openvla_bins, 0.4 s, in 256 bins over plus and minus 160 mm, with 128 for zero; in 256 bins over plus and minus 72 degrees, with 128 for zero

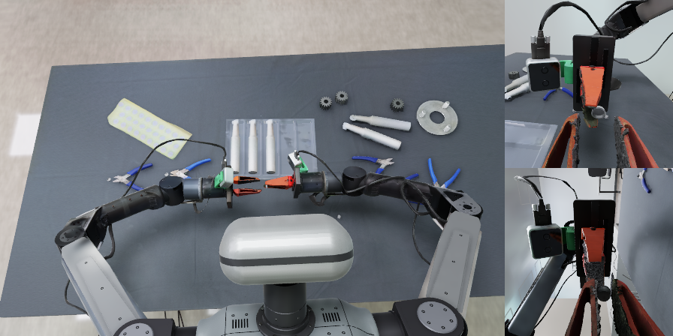R 49 49 1055, -100 4 1, 2 40 92, 9. L 11 50 1054, 100 -5 0, 4 92 -40, 22. Camera 1165, -2 -39 -92

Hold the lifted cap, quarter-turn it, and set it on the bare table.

128 129 128 128 128 128 0 128 128 128 128 128 128 67
